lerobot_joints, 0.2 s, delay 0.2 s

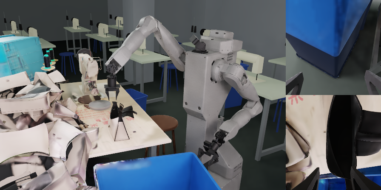R joints 38 -166 -6 87 82 32 -48, 648 -271 246, 1 1 -100, -83 56 -1, 44. L joints -48 5 2 -124 6 19 -1, 310 251 -133, 84 0 -54, 0 -100 0, 89. Torso joints -447. Base. Head -46 47. Camera 1608 1100 879, -63 -70 -34, -74 67 0
{"right_j1.pos": 37.6, "right_j2.pos": -165.8, "right_j3.pos": -6.3, "right_j4.pos": 87.5, "right_j5.pos": 81.5, "right_j6.pos": 31.9, "right_j7.pos": -47.7, "right_grip.pos": 49, "left_j1.pos": -48.1, "left_j2.pos": 5.3, "left_j3.pos": 2.5, "left_j4.pos": -124.3, "left_j5.pos": 5.9, "left_j6.pos": 19.1, "left_j7.pos": -0.8, "left_grip.pos": 99, "t1.pos": -446.7, "forward.pos": 0.0, "left.pos": 0.0, "turn_left.pos": 0.0, "pan.pos": -45.7, "tilt.pos": 47.5}

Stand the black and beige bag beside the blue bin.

{"right_j1.pos": 37.7, "right_j2.pos": -165.7, "right_j3.pos": -6.2, "right_j4.pos": 87.6, "right_j5.pos": 81.7, "right_j6.pos": 32.1, "right_j7.pos": -47.7, "right_grip.pos": 50, "left_j1.pos": -48.1, "left_j2.pos": 5.3, "left_j3.pos": 2.5, "left_j4.pos": -124.3, "left_j5.pos": 5.9, "left_j6.pos": 19.1, "left_j7.pos": -0.8, "left_grip.pos": 99, "t1.pos": -446.7, "forward.pos": 0.0, "left.pos": 0.0, "turn_left.pos": 0.0, "pan.pos": -45.7, "tilt.pos": 47.5}
